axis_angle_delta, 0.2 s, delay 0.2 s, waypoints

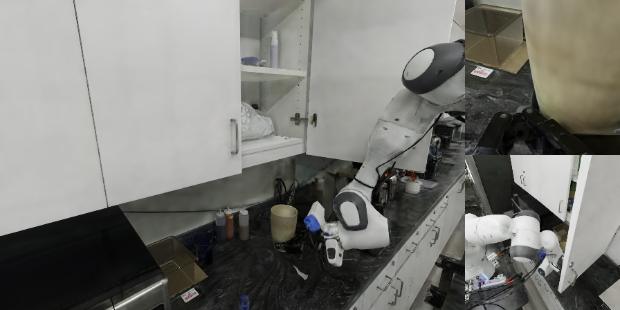R 626 -65 187, 86 34 -37, 38 -93 2, 75. Camera 147 513 685, 77 -59 -23, -61 -79 -2

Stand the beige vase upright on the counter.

position: -1.4 3.5 -4.6; rotation: 0.14 0.19 0.97 4.6; gripper: 3.5
